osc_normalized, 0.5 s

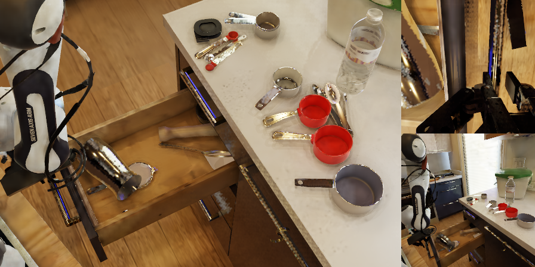R 214 180 -226, 13 -3 -99, -96 25 -13, 24. Camera 102 -497 870, 36 40 -84, 74 -67 0

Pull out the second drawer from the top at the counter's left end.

[0.103, -0.022, 0.541, -0.048, -0.167, 0.003, -0.48]
